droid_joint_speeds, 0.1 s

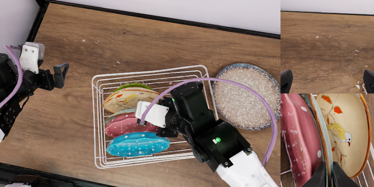R joints 39 89 71 -34 -16 -50, 291 -9 185, 29 59 -76, 94 -3 33, 7. L joints 9 73 47 -9 16 3, 383 321 188, 82 -14 -55, -9 -99 11, 88. Camera 151 1 758, 31 6 -95, 18 -98 0

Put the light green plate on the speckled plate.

[-0.11, 0.28, 1.07, -0.81, -0.11, -0.04, 1.00, 0.00, 0.00, 0.00, 0.00, 0.00, 0.00, 0.00]
